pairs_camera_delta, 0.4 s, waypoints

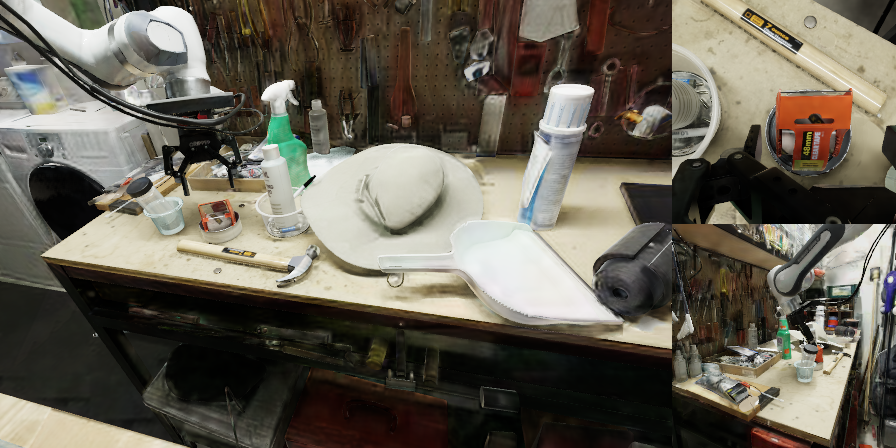R -258 -65 726, 17 98 12, -97 19 -15, 87. Camera 433, -8 -82 -56

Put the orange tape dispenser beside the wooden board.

position x=+10 y=+44 z=+8 rotation rx=+1.4 ry=-0.2 rz=-0.2 grip=+1
